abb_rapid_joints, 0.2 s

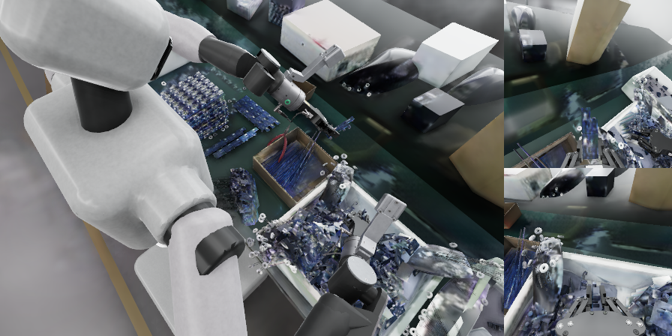R joints -58 51 36 -123 60 24 6, 373 -355 136, 78 23 -58, 21 -97 -10, 13. L joints -76 24 85 -103 -121 19 41, 454 -146 244, 45 -65 -61, -56 -74 38, 26. Camera -14 -338 807, 34 38 -86, 75 -66 0
T_ROB_R: MoveAbsJ [-58.3,51.4,35.8,-123.1,59.6,23.7,5.7], vmax, fine, tool0;
T_ROB_R: g_MoveTo 12.7;
T_ROB_L: MoveAbsJ [-76.5,23.6,85.2,-103.5,-121.0,19.1,41.1], vmax, fine, tool0;
T_ROB_L: g_MoveTo 26.0;

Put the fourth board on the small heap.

T_ROB_R: MoveAbsJ [-55.3,53.8,31.6,-121.6,60.3,24.8,1.2], vmax, fine, tool0;
T_ROB_R: g_MoveTo 0.0;
T_ROB_L: g_MoveTo 0.0;
